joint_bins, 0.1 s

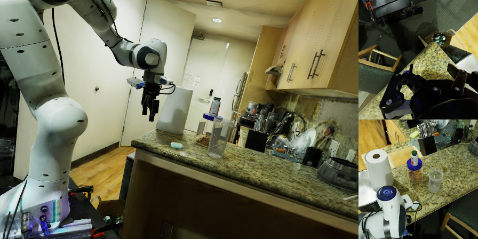R joints 0 -27 12 -143 7 122 23, 413 98 125, 10 2 -100, 27 96 4, 88. Camera -206 -666 345, 72 66 -19, 69 -69 22

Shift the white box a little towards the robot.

125 137 127 134 126 129 132 255
